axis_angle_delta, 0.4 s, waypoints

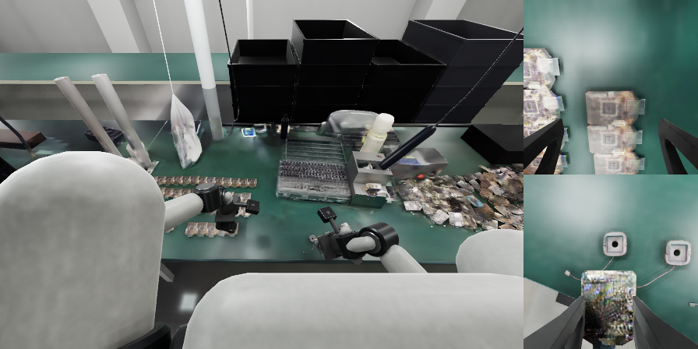R 350 -140 62, 36 21 -91, 34 -94 -8, 35. L 441 167 58, 1 -13 -99, -100 5 -1, 75. Base. Camera 66 61 694, 69 0 -72, 0 -100 0

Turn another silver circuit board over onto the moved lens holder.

right position: -0.2 0.6 -1.4; rotation: -0.93 0.07 0.37 2.8; gripper: 2.5
left position: -0.1 0.4 -1.6; rotation: 1.00 0.06 0.02 4.0; gripper: 7.6
base: 0.0 0.0 0.0
